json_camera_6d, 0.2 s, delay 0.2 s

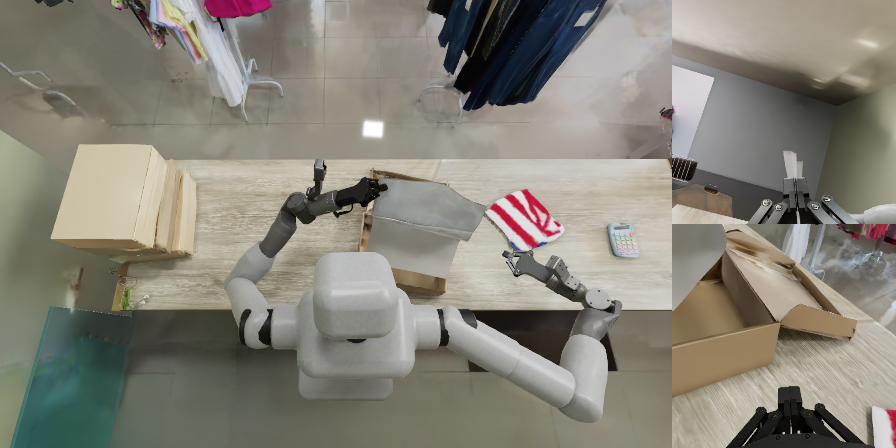R 537 94 1057, -71 -48 52, 58 -81 6, 0. L 123 -97 838, 85 -21 -48, -16 76 -63, 1. Camera 1222, 0 -34 -94
{"right": {"position": [0.537, 0.094, 1.057], "rotation": [-0.388, -0.345, -0.855, 0.584, -0.810, 0.061], "gripper": 0.000}, "left": {"position": [0.123, -0.097, 0.838], "rotation": [-0.497, -0.614, -0.613, -0.161, 0.759, -0.630], "gripper": 0.001}}

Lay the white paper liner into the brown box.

{"right": {"position": [0.537, 0.094, 1.057], "rotation": [-0.387, -0.344, -0.855, 0.584, -0.809, 0.061], "gripper": 0.000}, "left": {"position": [0.117, -0.089, 0.866], "rotation": [-0.497, -0.616, -0.611, -0.160, 0.757, -0.633], "gripper": 0.000}}
